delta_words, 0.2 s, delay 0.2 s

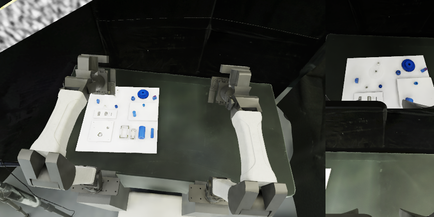R 255 657 445, 5 65 76, 100 1 -8, 72. L -230 675 489, 5 71 70, 100 0 -7, 72. Camera 899, 2 86 51, 100 -3 0

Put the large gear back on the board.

R right 0 tipaway 0 open 2 L left 14 up 10 near 14 tipaway 3 ccw 1 open 1
